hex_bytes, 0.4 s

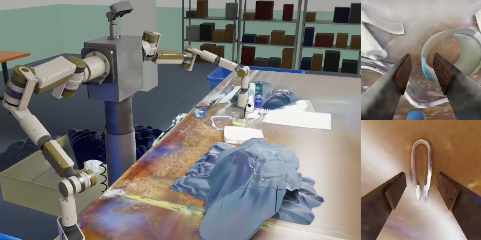R -321 858 973, 0 100 0, -51 0 86, 52. L 396 836 2366, 0 100 0, -39 0 -92, 35. Camera 883, 0 34 94, 100 0 0

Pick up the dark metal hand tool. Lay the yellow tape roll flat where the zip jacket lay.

7FE7FA84E800800800E368018038808007FC7DDFFF
